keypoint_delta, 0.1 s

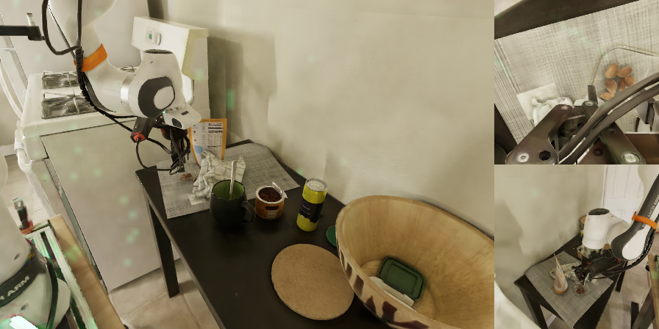R -190 443 683, 4 99 11, -16 -10 98, 42. Camera 519, 3 53 85, 100 -5 0

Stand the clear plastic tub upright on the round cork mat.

R502505489481501506509500498
